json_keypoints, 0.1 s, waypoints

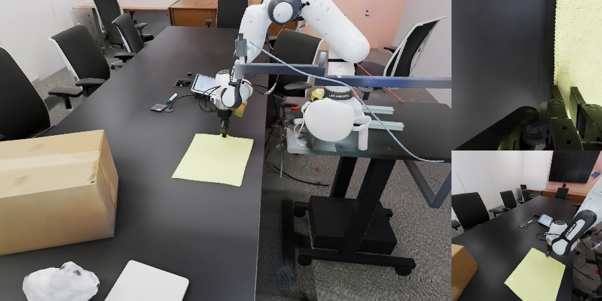R 515 17 32, 1 0 -100, 2 100 0, 8. Camera 286 1304 877, 14 -80 -59, -99 -17 -1
{"arm": {"points": [513.9, 16.5, 151.8, 514.5, 3.2, 31.7, 515.1, 30.8, 31.8]}}

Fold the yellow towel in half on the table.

{"arm": {"points": [511.8, 32.4, 201.8, 511.8, 22.4, 81.7, 512.5, 43.1, 81.8]}}
